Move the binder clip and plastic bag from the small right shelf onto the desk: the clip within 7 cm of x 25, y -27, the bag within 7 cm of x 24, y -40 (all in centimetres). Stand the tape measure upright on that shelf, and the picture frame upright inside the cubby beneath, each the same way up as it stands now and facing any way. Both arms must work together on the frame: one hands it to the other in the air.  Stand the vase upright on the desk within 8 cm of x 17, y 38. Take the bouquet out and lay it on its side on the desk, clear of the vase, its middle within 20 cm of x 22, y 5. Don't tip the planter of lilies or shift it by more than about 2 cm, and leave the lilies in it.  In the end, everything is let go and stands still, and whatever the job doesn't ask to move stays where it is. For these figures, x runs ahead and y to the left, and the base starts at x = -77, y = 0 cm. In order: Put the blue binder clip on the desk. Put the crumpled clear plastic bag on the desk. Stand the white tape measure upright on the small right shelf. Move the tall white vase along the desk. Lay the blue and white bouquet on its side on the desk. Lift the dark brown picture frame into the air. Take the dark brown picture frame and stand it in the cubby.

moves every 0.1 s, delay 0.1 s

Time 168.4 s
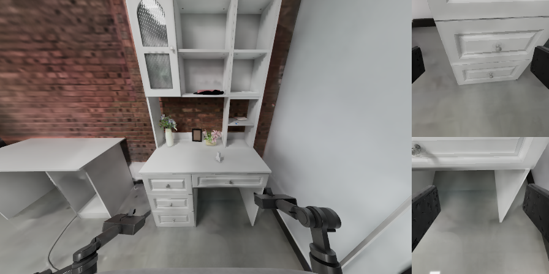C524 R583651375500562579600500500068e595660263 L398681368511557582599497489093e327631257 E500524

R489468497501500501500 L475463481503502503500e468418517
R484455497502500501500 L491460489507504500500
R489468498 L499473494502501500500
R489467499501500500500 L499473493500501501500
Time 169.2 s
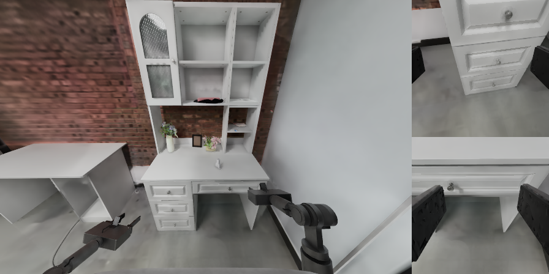C524 R574641373498558581600499502060e589658267 L392676355514548586599500484093e313606262 E500524

R488466502 L498474494502501500500
R488467502502500501500 L499474494501501501500
R484455504503500501493 L500463491503502499500
R480444507503499501493 L498459489506504498500
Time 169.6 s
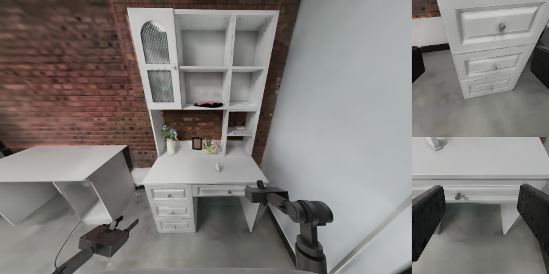C525 R568636374499557582600499502058e584658270 L391675351518545588598500480093e310605260 E500524

R488467504 L499473494501501500500
R488467504502500500500 L499473494500500501500
R484455505502500500500 L499463491503501499500
R480444508503499501494e489460527 L498458488504503500500
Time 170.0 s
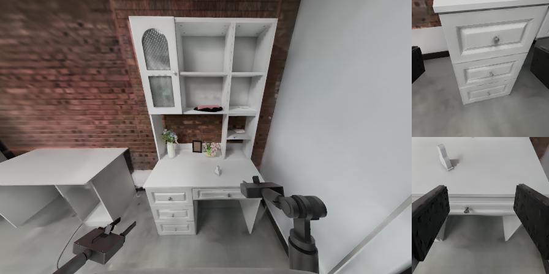C524 R564627381497554584600499504054e582652280 L392670348519541589598500479093e311600259 E500524

R481445508503499500494e493459529 L498459488505504499500
R489466504 L499473494501501501500
R488466504501499501495 L499473494501500501500
R484455505501499501500 L499463491503501499500
